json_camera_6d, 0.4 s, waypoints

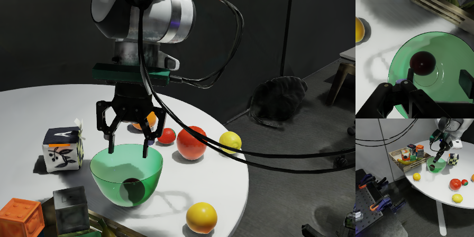R -100 68 896, -10 99 13, -99 -11 8, 66. Camera 576, 0 -89 -45
{"arm": {"position": [-0.100, 0.068, 0.896], "rotation": [-0.097, 0.118, -0.988, -0.990, -0.111, 0.084], "gripper": 0.066}}

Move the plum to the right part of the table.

{"arm": {"position": [-0.106, 0.120, 0.915], "rotation": [0.234, 0.159, -0.959, -0.964, 0.165, -0.208], "gripper": 0.065}}
